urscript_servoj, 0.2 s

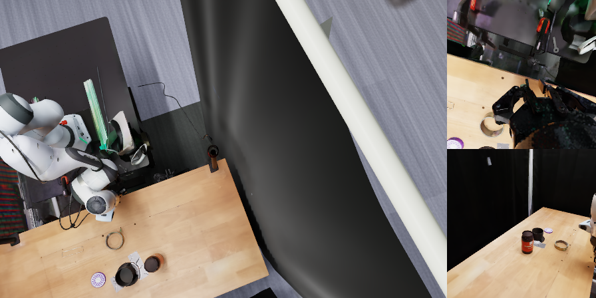R joints 29 5 -2 -156 3 152 3, 305 158 55, -19 -7 -98, -34 94 0, 33. Camera 543 613 1545, -20 6 -98, 29 96 0
servoj([0.5036, 0.0913, -0.0340, -2.7275, 0.0514, 2.6468, 0.0607])
rq_move(160)

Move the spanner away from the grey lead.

servoj([0.5593, -0.0010, 0.0242, -2.8489, 0.0623, 2.6956, 0.0935])
